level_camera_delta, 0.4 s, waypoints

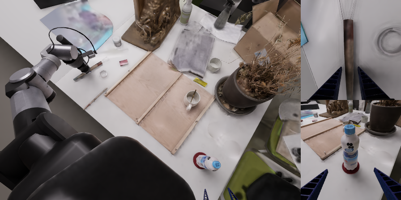R 295 718 -180, -4 38 92, 100 0 5, 102. L -423 859 510, 8 97 24, 62 14 -77, 38. Camera 879, 0 95 32, 100 0 0

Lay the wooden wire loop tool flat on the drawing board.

R500500500500500500501 L500503502500500500462
